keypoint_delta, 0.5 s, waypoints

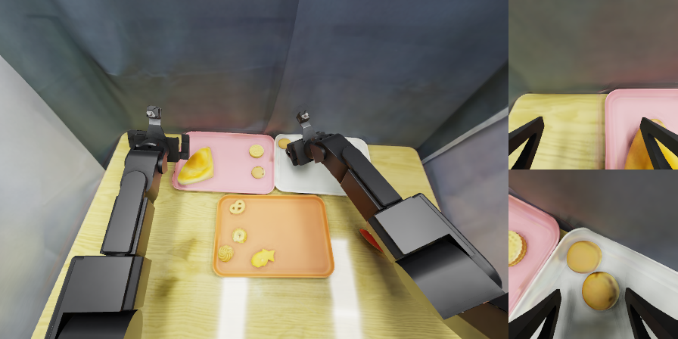R 145 580 415, -29 78 56, 89 1 45, 65. L -239 506 398, -8 52 85, 99 14 1, 99. Base. Camera 615, 1 86 50, 100 -2 0

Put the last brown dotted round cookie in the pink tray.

R502496504495498500503498504 L500500500 B500500500
